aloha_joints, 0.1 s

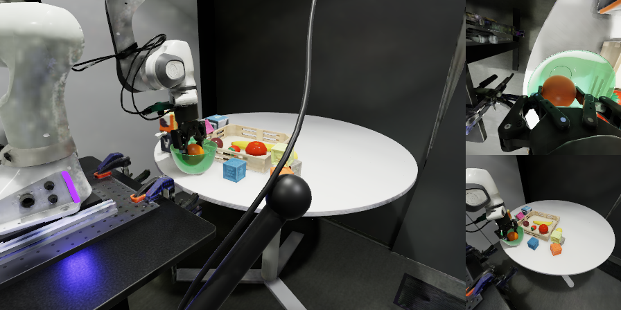R joints 28 20 -21 -152 -4 170 93, 408 8 61, 1 -15 -99, 98 18 -2, 67. Camera -168 -680 437, 69 62 -39, 67 -74 0
[0.488, 0.346, -0.370, -2.659, -0.076, 2.960, 1.617, 0.80]

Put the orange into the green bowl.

[0.447, 0.401, -0.341, -2.611, -0.055, 2.987, 1.598, 0.32]
